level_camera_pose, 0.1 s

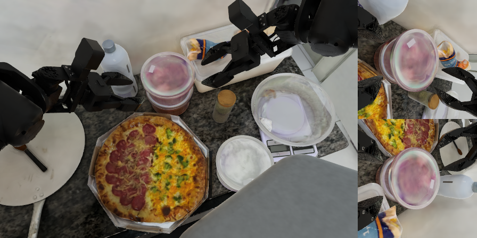R 70 591 413, -69 72 3, 4 0 100, 61. L -117 596 357, 62 67 41, 56 -1 -83, 62. Camera 754, 0 91 41, 100 0 0
R518648353431572503504500600061 L471649339562567541556499417062

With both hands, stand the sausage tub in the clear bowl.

R515651353431573502503500600061 L473652341562567541556499417061
